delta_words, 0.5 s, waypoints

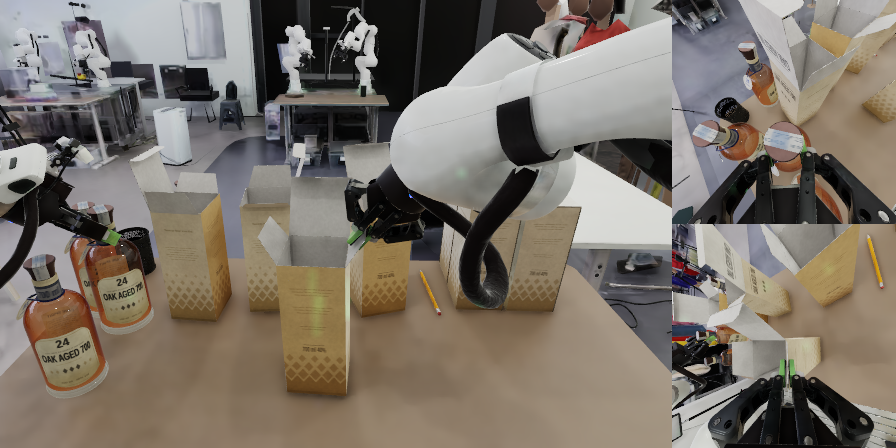R 36 303 580, -46 80 39, 84 53 -8, 3. L -414 355 690, 41 70 58, 82 -1 -57, 34. Camera 580, 0 43 90, 100 0 0

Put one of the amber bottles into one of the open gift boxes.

R right 41 down 6 near 6 tipaway 2 ccw 1 tipleft 16 close 3 L right 91 up 101 near 54 tipnear 2 ccw 7 tipleft 1 close 34
